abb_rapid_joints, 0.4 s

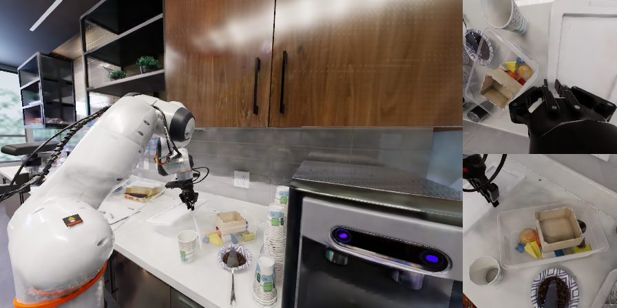R joints -2 32 33 -105 -36 123 47, 567 259 144, 3 -22 -98, -5 97 -22, 21. Camera -71 -410 558, 84 53 -10, 53 -85 2
MoveAbsJ [-1.9,32.2,33.0,-105.4,-35.7,123.0,46.7], vmax, fine, tool0;
g_MoveTo 21.0;

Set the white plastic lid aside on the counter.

MoveAbsJ [-0.9,50.6,31.8,-88.2,-33.7,128.8,40.7], vmax, fine, tool0;
g_MoveTo 0.4;
